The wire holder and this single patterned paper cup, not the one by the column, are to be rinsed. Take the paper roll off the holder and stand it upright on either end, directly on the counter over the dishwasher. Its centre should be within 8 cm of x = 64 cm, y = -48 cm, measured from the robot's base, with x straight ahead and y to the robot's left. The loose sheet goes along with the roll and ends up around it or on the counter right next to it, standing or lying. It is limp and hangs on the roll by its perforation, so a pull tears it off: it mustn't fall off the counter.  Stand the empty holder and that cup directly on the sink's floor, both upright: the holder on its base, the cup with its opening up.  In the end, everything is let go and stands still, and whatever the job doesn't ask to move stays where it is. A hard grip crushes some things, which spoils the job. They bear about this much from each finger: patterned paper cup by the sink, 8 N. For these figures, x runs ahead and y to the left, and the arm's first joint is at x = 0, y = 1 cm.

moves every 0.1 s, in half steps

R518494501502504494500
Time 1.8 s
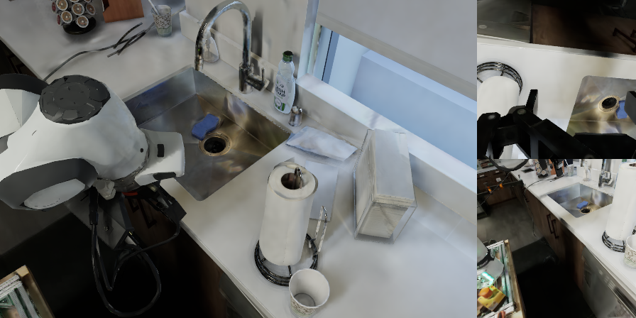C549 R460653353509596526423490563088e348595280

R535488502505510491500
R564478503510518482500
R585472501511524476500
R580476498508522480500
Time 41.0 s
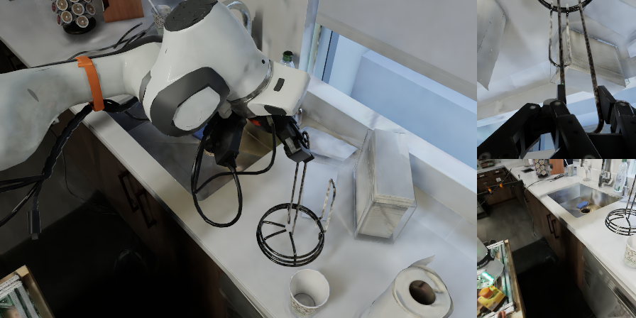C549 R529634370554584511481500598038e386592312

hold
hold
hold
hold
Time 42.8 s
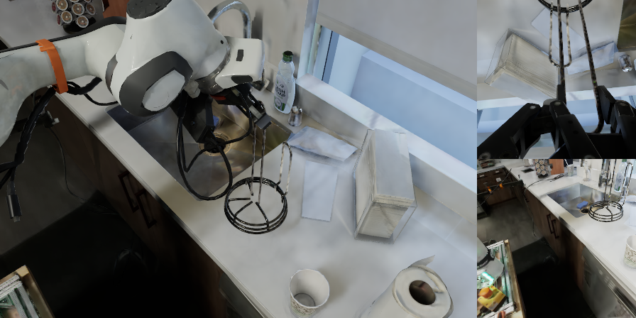C549 R508634394545585527448500585038e379591310

R439498569502470499490
R451498556503478497490
R449496557503476497490
R446496559503474497490
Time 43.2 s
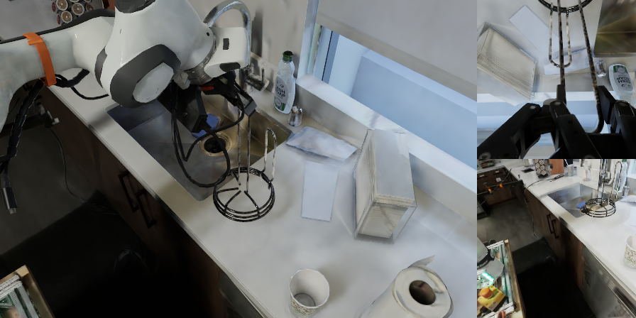C549 R500635403542585533437501577038e378590310

R440496567504470499490
R452496554504478499490
R451498558504476499490
R448498561502474499490
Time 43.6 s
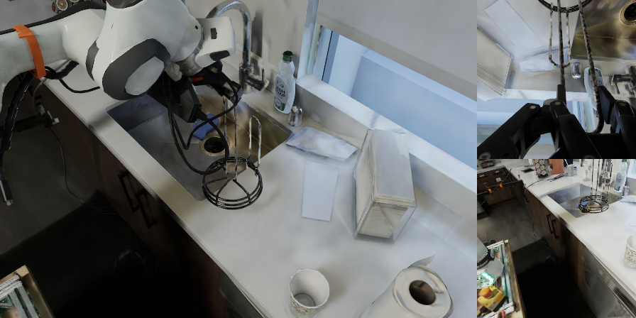C549 R492634412537585539427500568038e377590310

R441500570502472499490
R451498556502478499490
R451502558502476499490
R450506562502474501490
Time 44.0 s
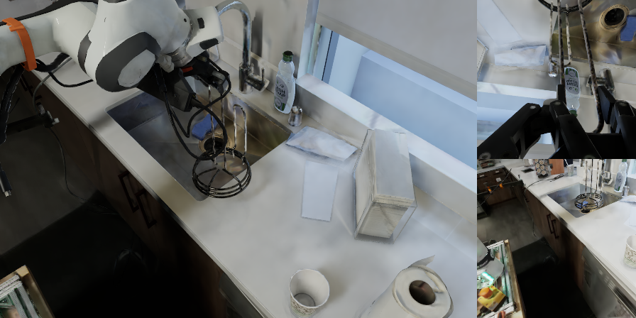C549 R484635420531584544418501558038e376590311

R445510571502470501490
R457508558502478501490
R457514564502482501490
R458518569499484502490
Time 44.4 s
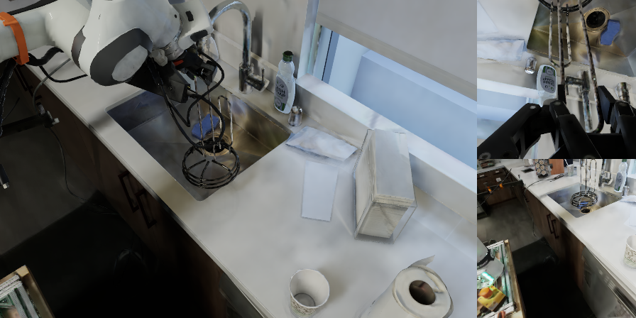C549 R475636428526584548412501547038e376590312

R453522580501484502490
R467518567501488502490
R468518572502492501490
R470518577
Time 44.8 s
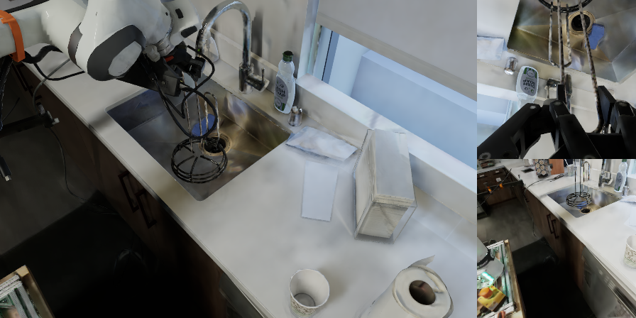C549 R467639437521585548409500540038e377591314

R465520587502496499490
R475516574
R476520576502500501490
R478524579
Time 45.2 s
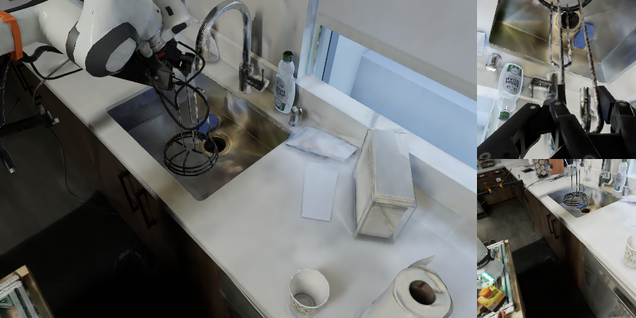C549 R460643446519585549407499536038e378591318

R474528586502502501490
R481522574
R478526577500502500490
R478526579
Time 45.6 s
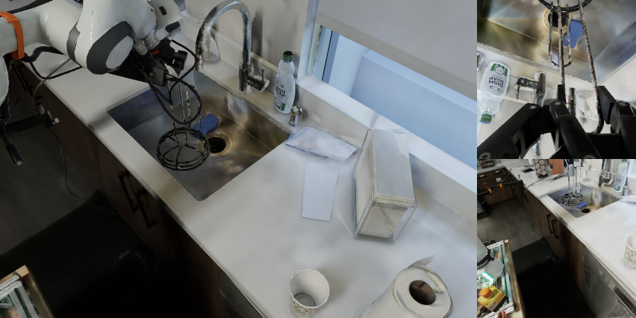C549 R454648454516585550406498534038e379592322

R471530587501502498490
R481524576
R478526579501502498490
R477530581
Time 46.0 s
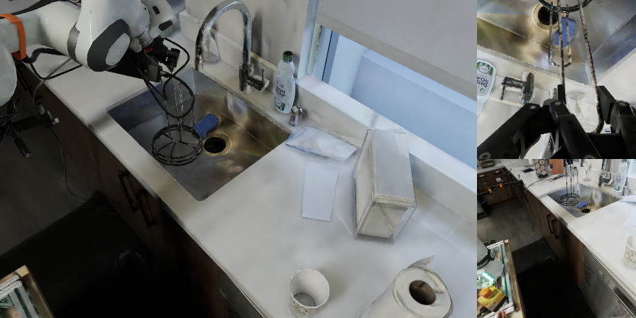C549 R448652463515585550405498532038e380594327

R471534587501502498490
R479526575
R479536575502502501490
R481544576502502501490
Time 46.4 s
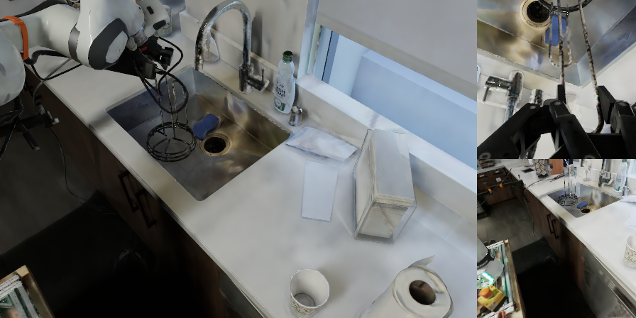C549 R442657472513586550404498529038e382596333

R480552580500500500490
R485542569
R488554565
R491562562503506497490
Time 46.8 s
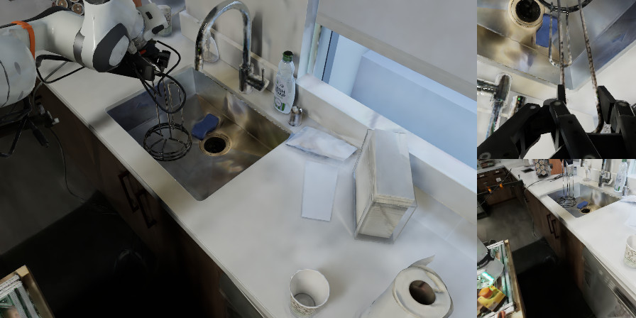C549 R438665479511586550404497527038e384599339

R491574562503506497490
R493562550501506496490
R495570542501506498490
R499576537501506498490
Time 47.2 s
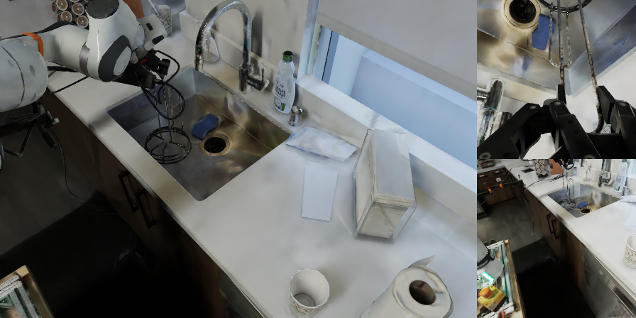C549 R436675484512586550404497527038e385602344

R501584536502506499490
R503570530502506499490
R502570526501506498490
R499562523501506498490
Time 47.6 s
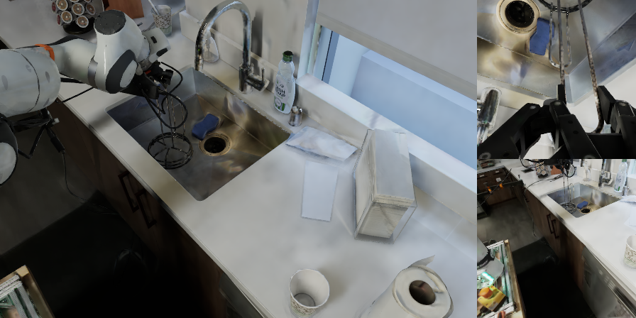C549 R437686487512586550404497527038e387606348

R498556520501506498490
R497548518501506496490
R497544516501506496490
R498538514501506496490
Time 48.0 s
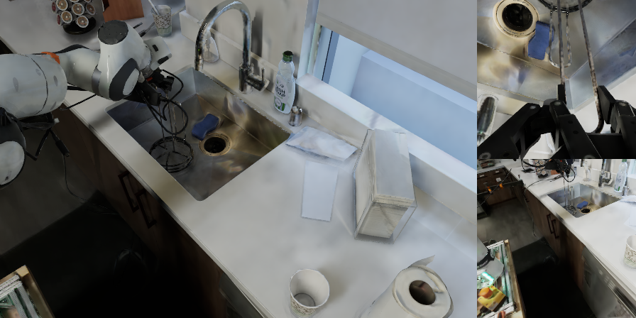C549 R436693489512586550404497528038e388608351

R501532511501506498490
R501524509
R501522509
R501522509502506499490
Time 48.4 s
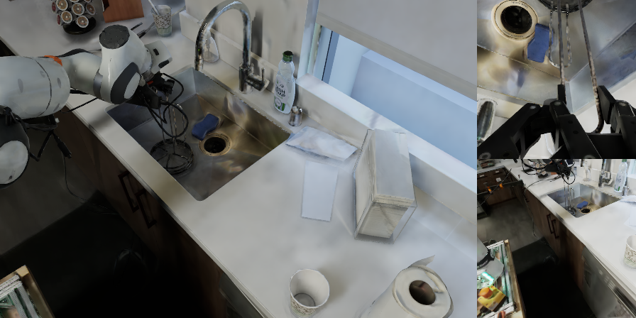C549 R436696489512586550404497528038e388609352

R501524509503506497490
R500526508
R500522506
R498516506
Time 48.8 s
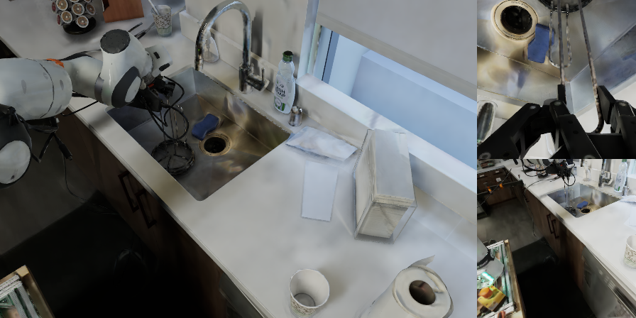C549 R437698489512586550404497528038e389610353

R498512506
R498510506
R498510506
R498510506
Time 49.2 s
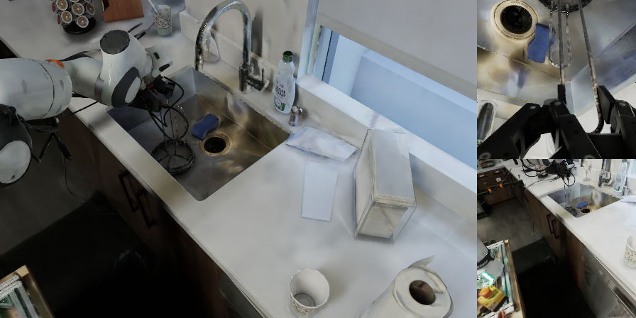C549 R436698490513585551404497529038e389610353

R499510504
R499508502
R502510501
R502510499
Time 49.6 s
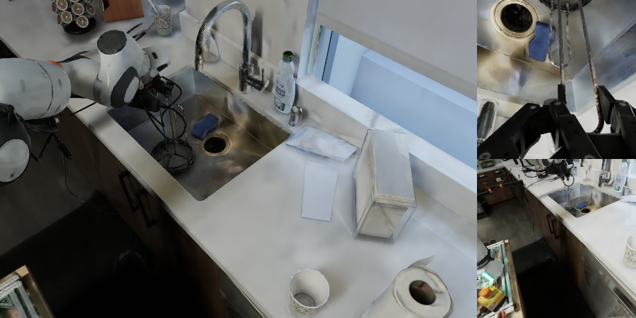C549 R436698490514585551405498530038e388610354

R503510497
R503510497
R501508496
R501508496
R501508498
R501508498
R499508498498498501540
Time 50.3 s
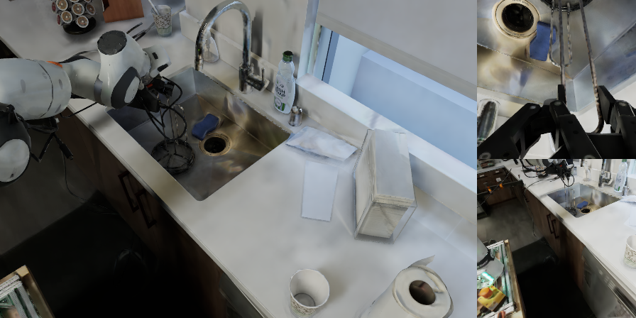C549 R437698490515585551405498531038e388610354

R499508498498498501540
R499508498498498501540
R499502498498498501540
R500496500500498500533
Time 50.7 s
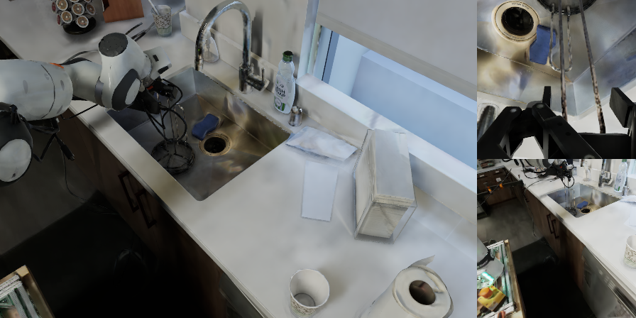C549 R436700490514585550405498530068e388611354

R500490500500498500525
R500490500500498500516
R500490500499500502508
R500492500
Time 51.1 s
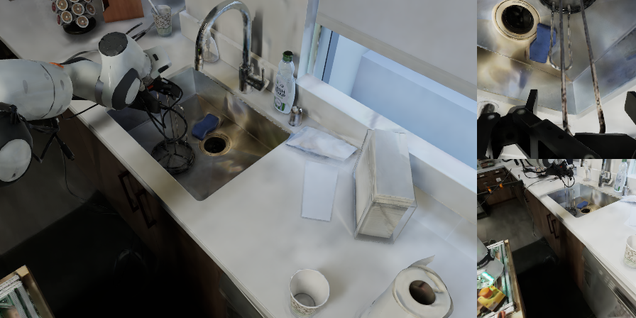C549 R437700490515585550405499530089e388611354

R499496498
R497498495
R495500496
R495500496
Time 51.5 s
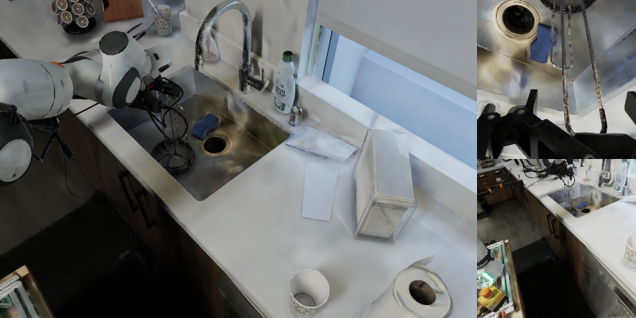C549 R437699490514585550405499530089e388611354

R494498498
R496498499
hold
hold
